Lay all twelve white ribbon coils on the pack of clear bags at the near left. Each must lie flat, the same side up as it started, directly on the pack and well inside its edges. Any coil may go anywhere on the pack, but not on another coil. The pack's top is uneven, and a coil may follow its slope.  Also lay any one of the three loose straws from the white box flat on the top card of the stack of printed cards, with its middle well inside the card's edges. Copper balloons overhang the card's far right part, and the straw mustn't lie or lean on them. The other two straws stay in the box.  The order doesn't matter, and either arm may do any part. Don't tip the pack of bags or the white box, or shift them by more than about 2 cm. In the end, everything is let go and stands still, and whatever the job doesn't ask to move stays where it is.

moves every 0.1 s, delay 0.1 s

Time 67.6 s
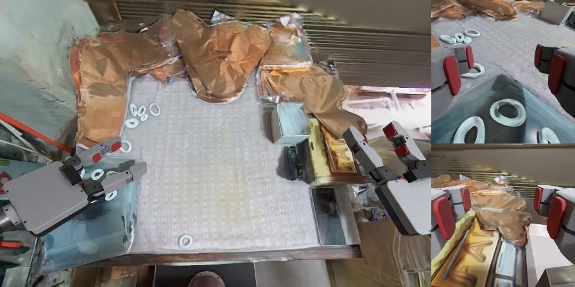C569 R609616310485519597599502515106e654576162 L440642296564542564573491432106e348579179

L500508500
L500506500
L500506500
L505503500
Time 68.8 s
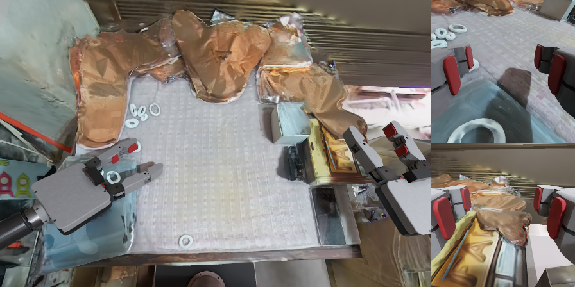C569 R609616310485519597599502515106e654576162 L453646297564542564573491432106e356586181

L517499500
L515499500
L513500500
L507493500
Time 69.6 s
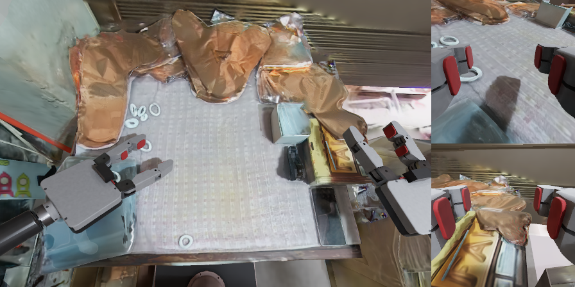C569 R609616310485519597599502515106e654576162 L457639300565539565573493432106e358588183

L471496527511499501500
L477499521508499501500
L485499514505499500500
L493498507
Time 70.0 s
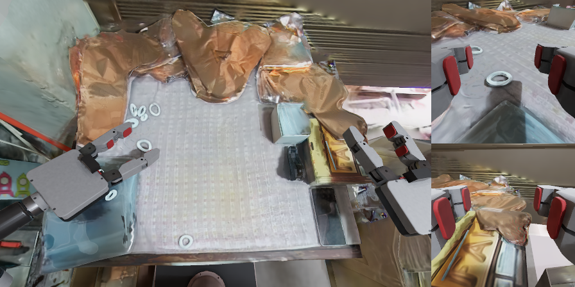C569 R609616310485519597599502515106e654576162 L448639308563533570573503432106e360589181

L497500502
hold
hold
hold
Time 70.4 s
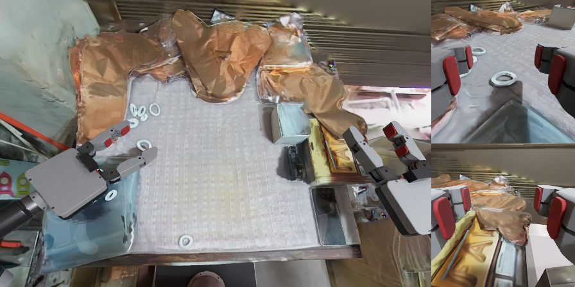C569 R609616310485519597599502515106e654576162 L447639308563532571574504432106e362591180

hold
L500501500500497500500
L500502500500493500500
L500507499500490500500
L500510499500489500500
L501514499499493499470
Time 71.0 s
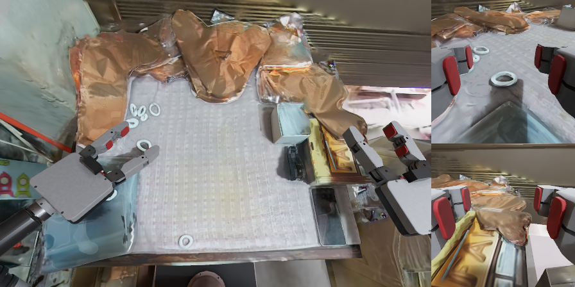C569 R609616310485519597599502515106e654576162 L447641309554532578582505442106e368596174

L501517500499498499470
L499514501
L500509500
L500506500
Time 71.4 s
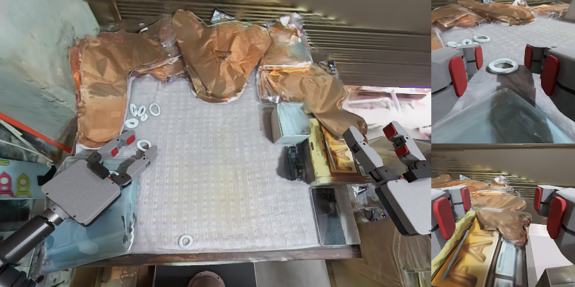C569 R609616310485519597599502515106e654576162 L447647308552533579583503444076e375600171

L500506500
L500504500
hold
L500500501500500500473
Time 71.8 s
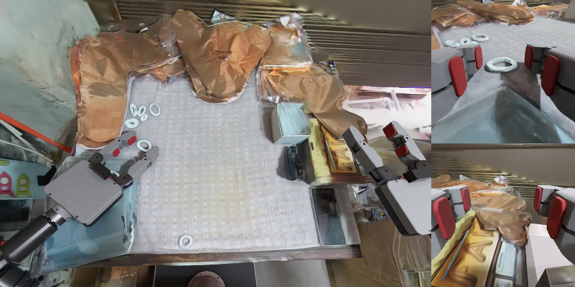C569 R609616310485519597599502515106e654576162 L447648308553532579583503444076e376600171

L500500500500500500474
hold
L500500500500500500505
hold
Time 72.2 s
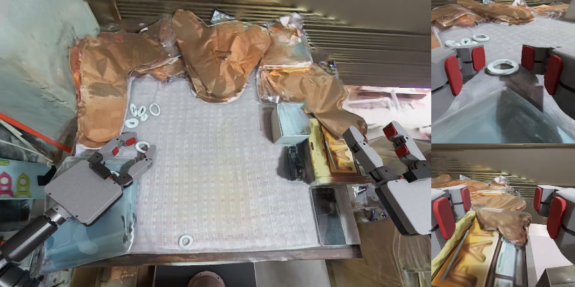C569 R609616310485519597599502515106e654576162 L447648308552532579583503444049e376600171

hold
hold
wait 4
L500496500
L500492500
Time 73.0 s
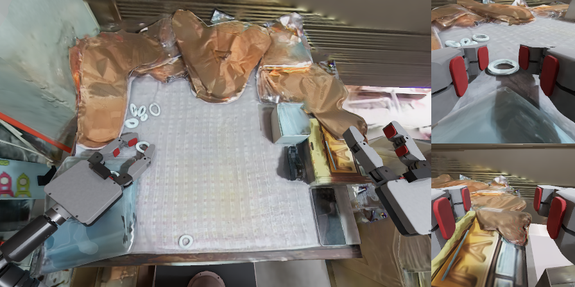C569 R609616310485519597599502515106e654576162 L447648308552532579583503444048e375600171

L500484500
L500477500
L501477499
L501481499
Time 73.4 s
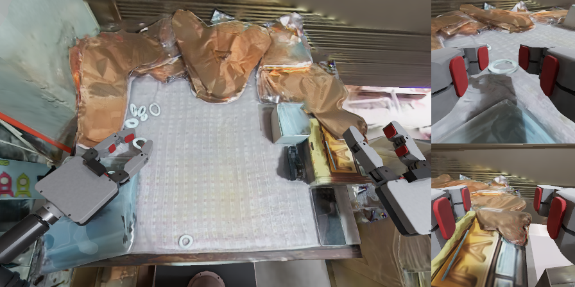C569 R609616310485519597599502515106e654576162 L447639309552532579583503444048e371598171

L500490500
L500498500
hold
hold
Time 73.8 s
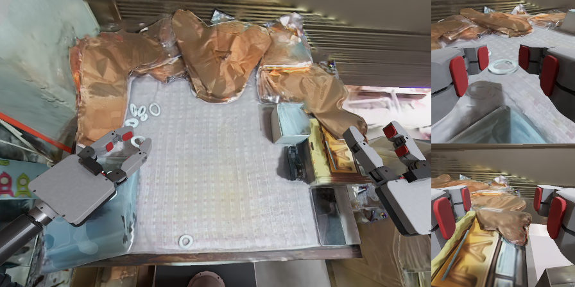C569 R609616310485519597599502515106e654576162 L447637308552532579583503444048e369597171

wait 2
L499499494
L497499488501501501500
L493500475501502502500
L490499465501503503500
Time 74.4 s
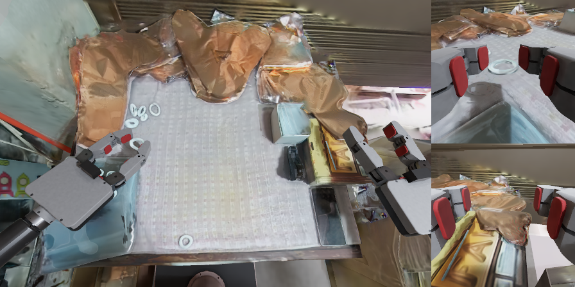C569 R609616310485519597599502515106e654576162 L446636303553532579582505443048e367595166

L488499454501504503500
L486499449501504503500
L485500447501504504500
L485500447501504504500
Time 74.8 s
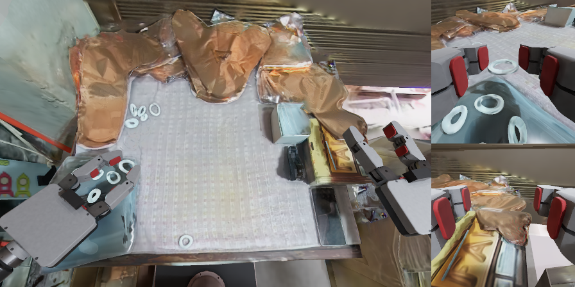C569 R609616310485519597599502515106e654576162 L441635283556533576578510438048e361589150

L486502446501504504500
L486505447501504504500
L486507454501503503500
L488508461501503502500
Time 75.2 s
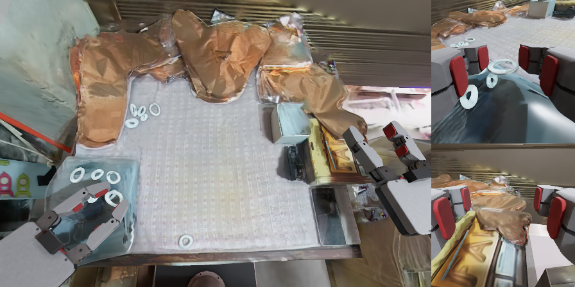C569 R609616310485519597599502515106e654576162 L437635261559534573573516434048e360580133

L492510475
L495512486500500501500
L498511494
L499510499
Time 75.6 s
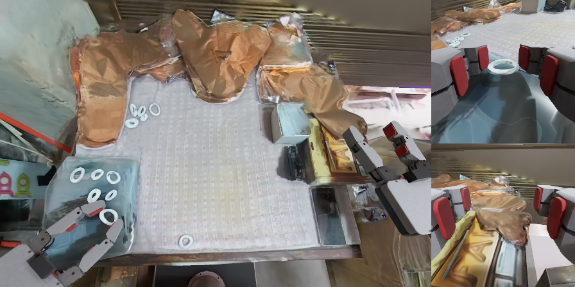C569 R609616310485519597599502515106e654576162 L435639254560535572572517433048e363577126

L499506501
L500501500
hold
hold
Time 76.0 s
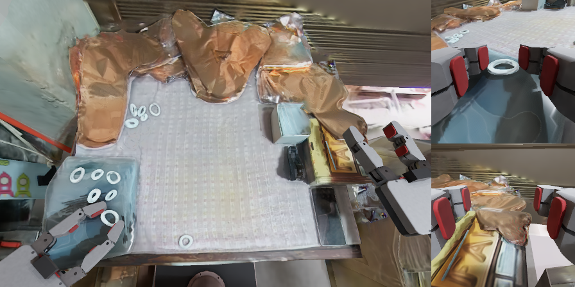C569 R609616310485519597599502515106e654576162 L435641254559535572572517433048e364578126

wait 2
L500499500500500500518
L500498500500500500518
L500495500500500500505
L500492500
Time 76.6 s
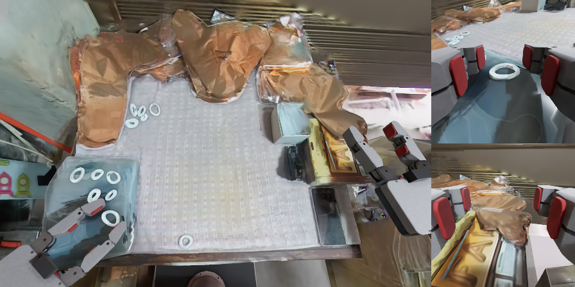C569 R609616310485519597599502515106e654576162 L435639254560534573572517433062e363578126

L501489504
L503486509499499500500
L508491523498497499540
L513497535497496498540
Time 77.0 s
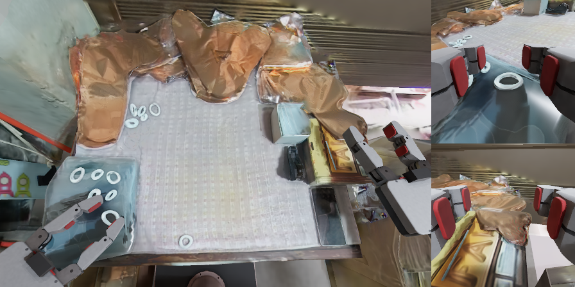C569 R609616310485519597599502515106e654576162 L436636259558536573574515434088e361579131

L518497548496494497517
L521497556496493496500
L523496559496493496500
L522497560496492496500
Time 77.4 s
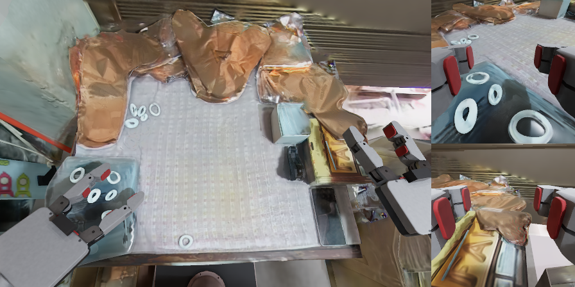C569 R609616310485519597599502515106e654576162 L442637281552538577581507442106e362589149

L523495561497493496500
L523495561496493495500e525517560
L522496560496492495500
L522496560497492495500
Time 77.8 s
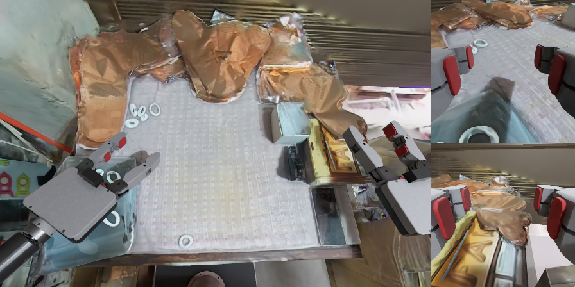C569 R609616310485519597599502515106e654576162 L450637307545540580588499452106e371597172

L520496552497494496500
L516496545497495497500e529498539
L511496531498496497500
L507497519499497498500
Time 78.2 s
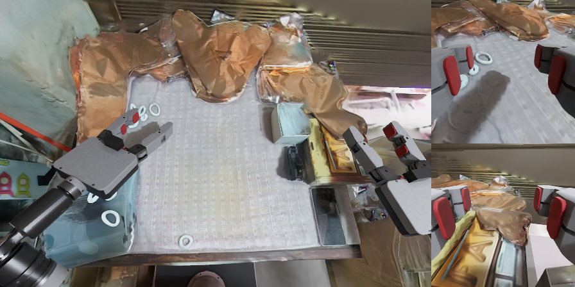C569 R609616310485519597599502515106e654576162 L456635326541541582591492459106e382599188

L502499508
L500499502
hold
hold
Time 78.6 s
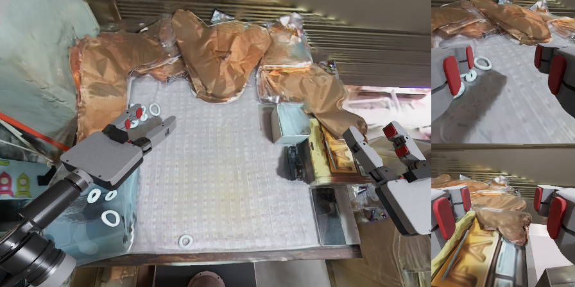C569 R609616310485519597599502515106e654576162 L457636327540542582591491460106e385599190

hold
L499506500
L499511501
L499515501
L499518501
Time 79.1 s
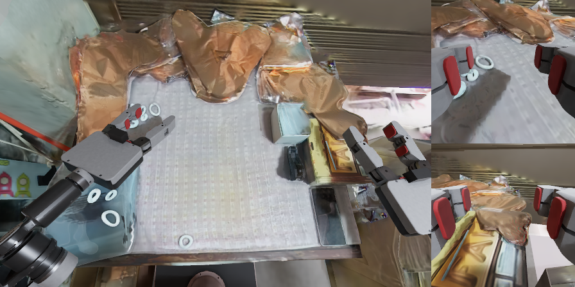C569 R609616310485519597599502515106e654576162 L456639328539541582591492460106e387599190

L498515500
L499510500
L500507500
L500506500
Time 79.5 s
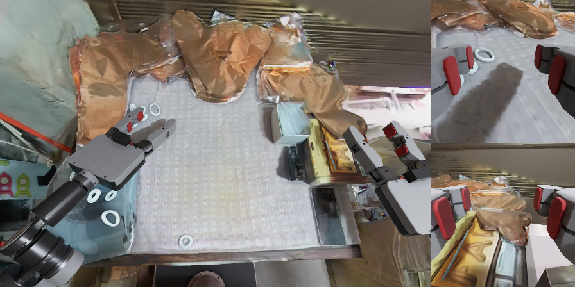C569 R609616310485519597599502515106e654576162 L455644328539541582592491461106e389600188

L503504499
L506502497
L509501496
L511500495
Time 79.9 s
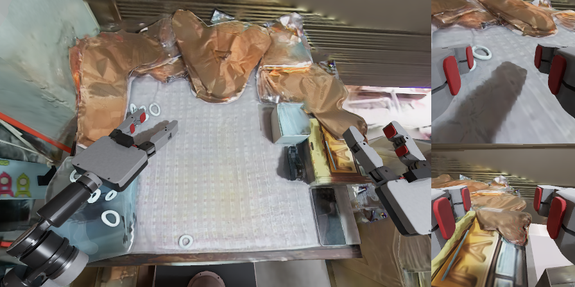C569 R609616310485519597599502515106e654576162 L458645327540541582591492460106e392601187

L512500495
L512501495
L512500495
L511500495
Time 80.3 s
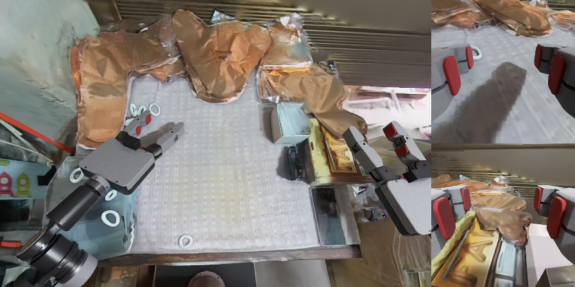C569 R609616310485519597599502515106e654576162 L463645326539541582591491461106e396602186

L510501496
L509501496
L505494497
L501487499
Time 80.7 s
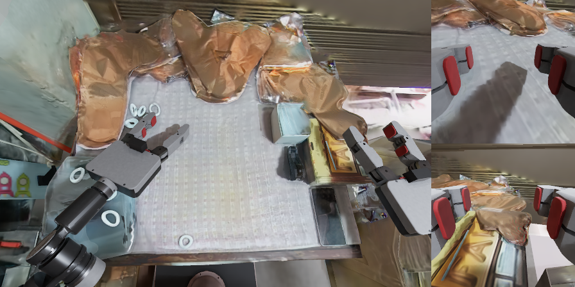C569 R609616310485519597599502515106e654576162 L467644324539541582592491461106e399603185

L493485504503500501500
L486486508505500502500
L475492514507499503500
L467497519510499504500
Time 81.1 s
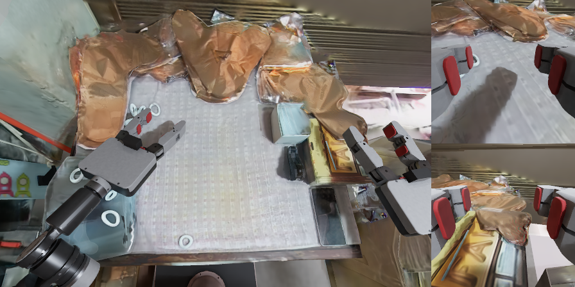C569 R609616310485519597599502515106e654576162 L461638328538536585592497460106e397603185

L472501515507499504500
L481501509504499503500
L491499505
L497501502
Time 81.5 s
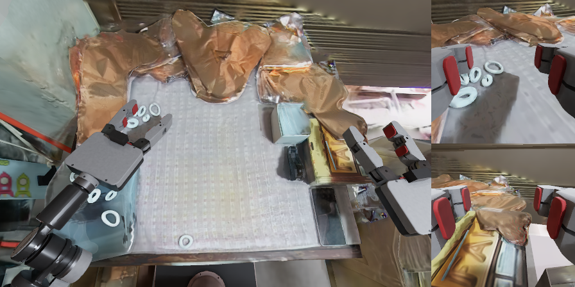C569 R609616310485519597599502515106e654576162 L452639331535532588592504461106e398603183

hold
hold
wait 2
L498500498497500500500
L497499497495499500500
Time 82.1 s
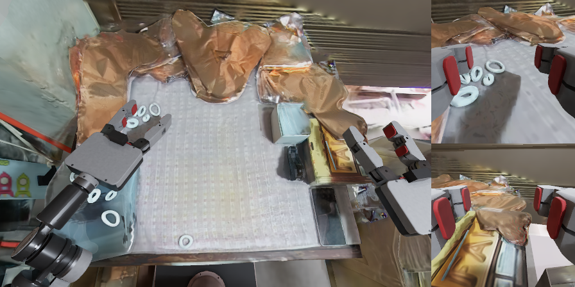C569 R609616310485519597599502515106e654576162 L452639331536533587592503461106e395602185

L495497493489497501500
L493496490484495500500
L495495489484494500500
L495494490485492499500
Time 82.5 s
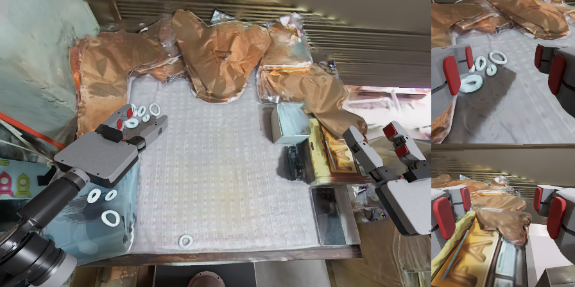C569 R609616310485519597599502515106e654576162 L448639327528551581595495469106e386598193

L497494494490494499500
L499496497494497499500
L501498499497499499500
L501498501
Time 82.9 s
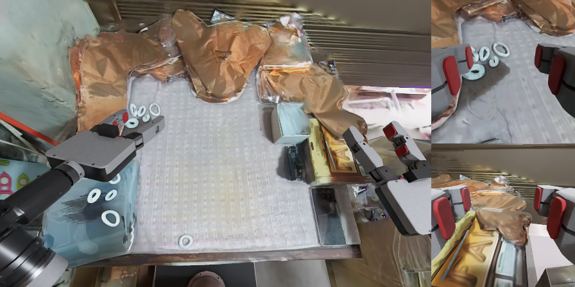C569 R609616310485519597599502515106e654576162 L447638325525559577597491476106e386595200

hold
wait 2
L500504500
L500509500
L500513500500499501500
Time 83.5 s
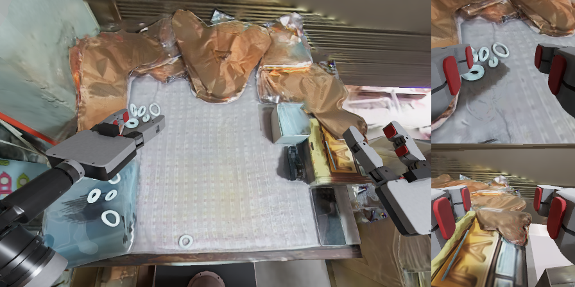C569 R609616310485519597599502515106e654576162 L447638326525559577597491476106e386595200

L500515499
L501512499
L500509500
L500507500
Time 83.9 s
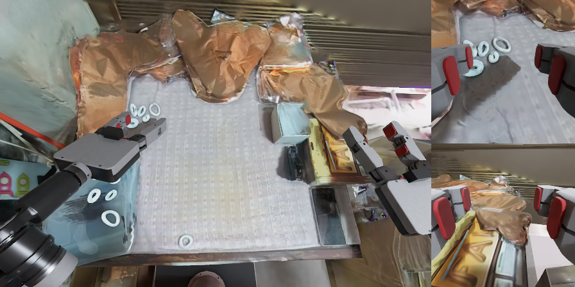C569 R609616310485519597599502515106e654576162 L447643326524559577597492477106e388596199

L499506500
L503504498
L508502496
L512500495
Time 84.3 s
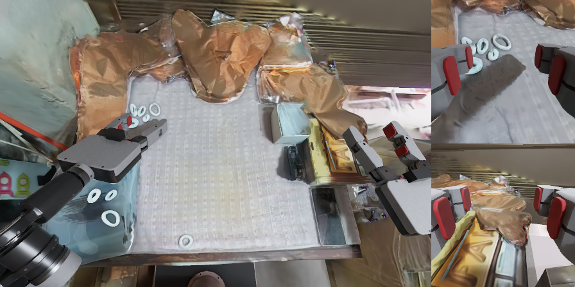C569 R609616310485519597599502515106e654576162 L449644326524559577597491477106e389597198

L513500495
L513500495
L512501495
L513501495
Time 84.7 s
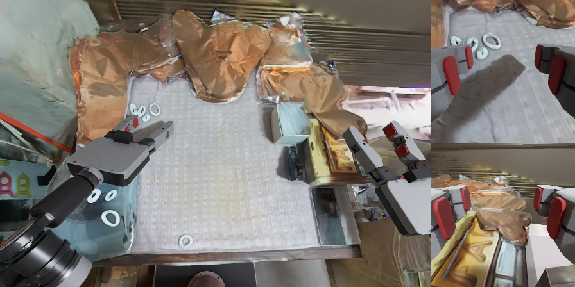C569 R609616310485519597599502515106e654576162 L454644324524559577597491477106e393598197

L513501494
L512501495
L510500496
L506494497
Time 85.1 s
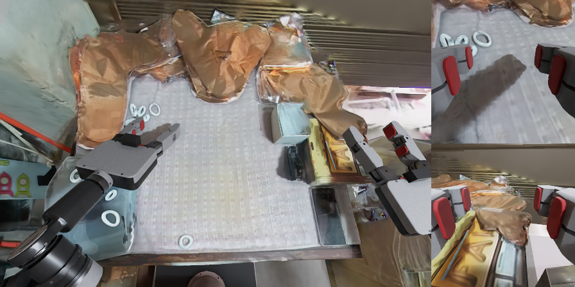C569 R609616310485519597599502515106e654576162 L459645322524559577597491477106e397598196

L502488499e507501499
L496486501503499500500e507504493
L491486503505497500500
L480493505510493502500
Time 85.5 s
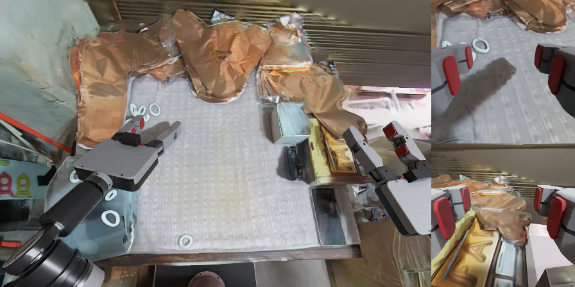C569 R609616310485519597599502515106e654576162 L458639322522556580597493478106e399600192

L472496508516490503500
L471503504515491503500
L472504504514492504500
L479503504510494504500
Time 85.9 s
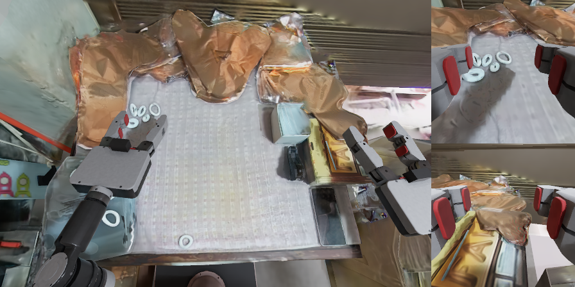C569 R609616310485519597599502515106e654576162 L445637325507536593600501492106e402604182

L487503502506496503500
L494500501503498501500
hold
hold
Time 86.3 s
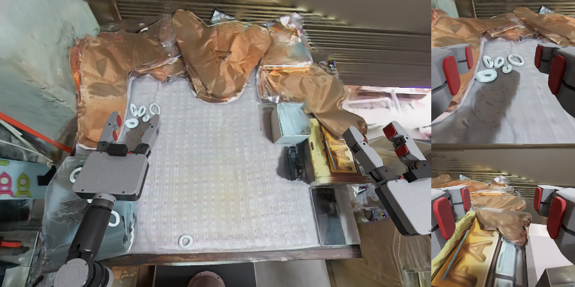C569 R609616310485519597599502515106e654576162 L442638325503532595600504495106e402604179

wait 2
L502500500499503498500
L504499501497505497500
L507498500494509495500
L511496498492513493500
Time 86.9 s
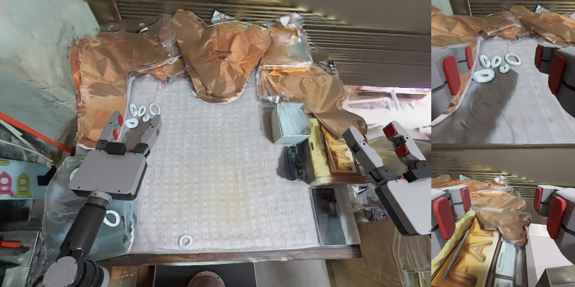C569 R609616310485519597599502515106e654576162 L444639325512536592599499487106e398604180

L509496498493510494500
L506497498495506497500
L503498499498503499500
hold
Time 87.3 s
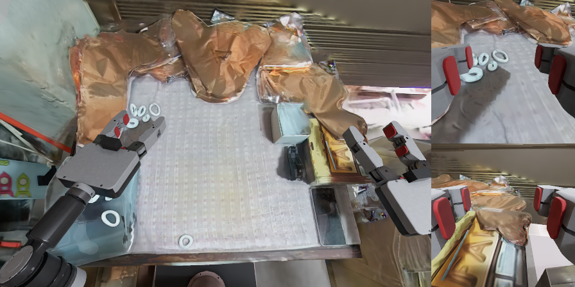C569 R609616310485519597599502515106e654576162 L447637324524542588597491477106e388602184

hold
hold
L500504500
L500509500
L500513500
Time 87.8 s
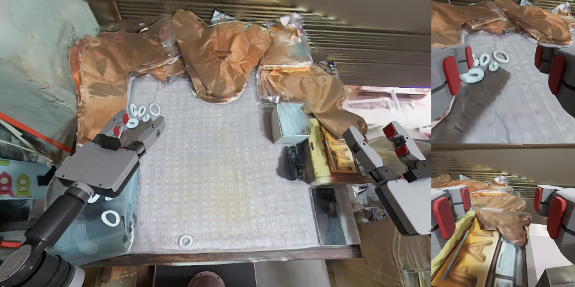C569 R609616310485519597599502515106e654576162 L447638325524541588597492477106e388602184

L499515500
L499512500
L499509500
L500507500
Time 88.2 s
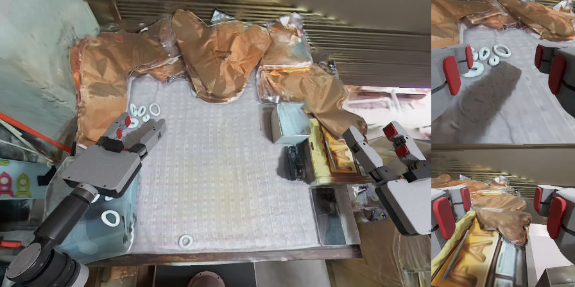C569 R609616310485519597599502515106e654576162 L447643325524541588597492477106e390602183

L500506500
L504503498
L508501496
L511501495
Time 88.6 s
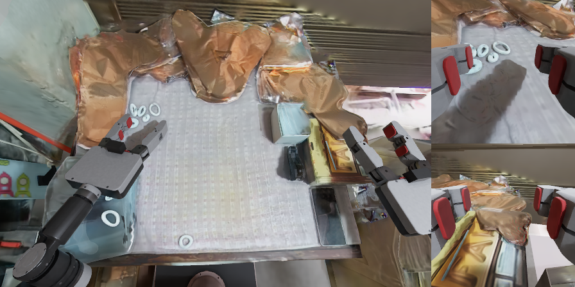C569 R609616310485519597599502515106e654576162 L449644324525541588597492477106e393603182

L513501495
L513500495
L513500495
L513500494
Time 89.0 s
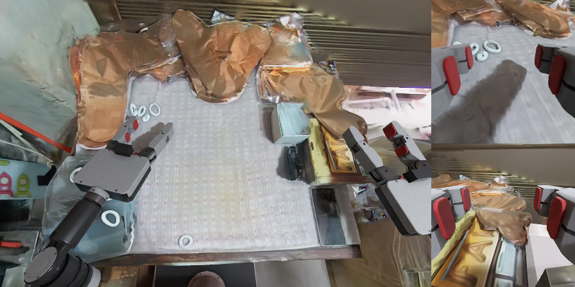C569 R609616310485519597599502515106e654576162 L454645323525541588597492477106e397604181

L513501494
L512501495
L510500496
L506494498
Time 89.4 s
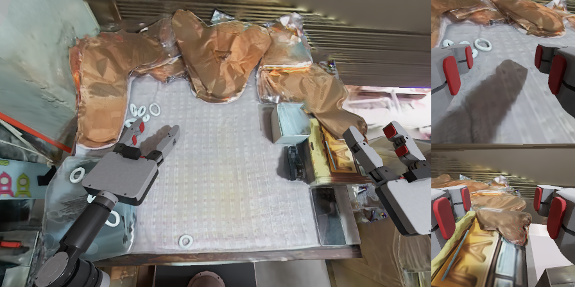C569 R609616310485519597599502515106e654576162 L459645321525541588597492477106e400604180

L502490499
L497486501501498500500
L493485503502497501500
L483490506504495503500
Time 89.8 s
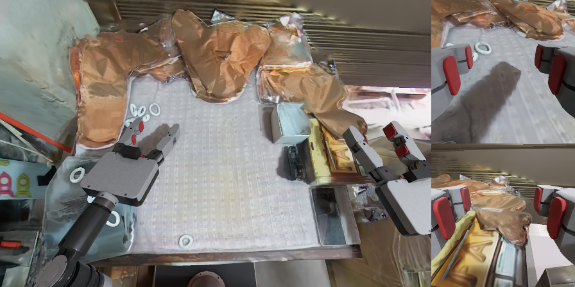C569 R609616310485519597599502515106e654576162 L458640321522540589598493479106e401604179

L473496509506492504500
L470499510506490505500
L470499510506491506500
L480499507504494504500
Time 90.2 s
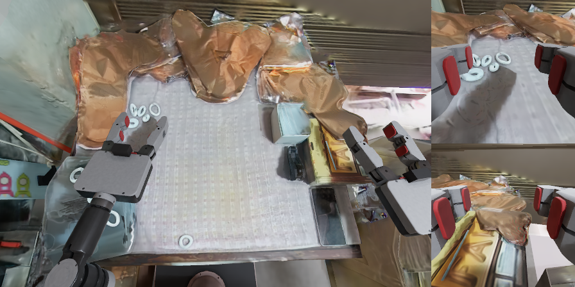C569 R609616310485519597599502515106e654576162 L446638325508533594600501491106e405604177

L487501504502496502500
L495500502
hold
hold
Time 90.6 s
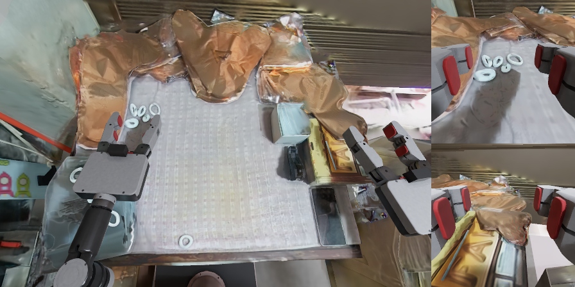C569 R609616310485519597599502515106e654576162 L443639325504532595600503495106e405604177

hold
L500500499500504500500
L500499497499507500500
L497499495498513499500
L498499493498520498500
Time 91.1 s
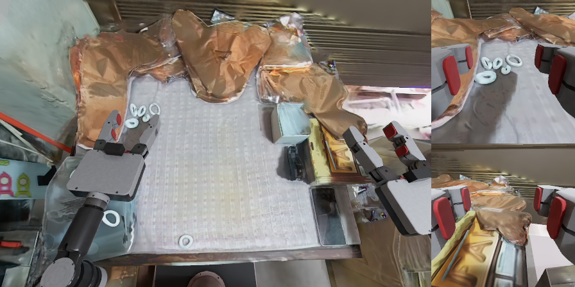C569 R609616310485519597599502515106e654576162 L443638325515533593599502483106e395602178

L495498491497525498500
L495498490496528499500
L493498491496528500500
L492498493495528501500
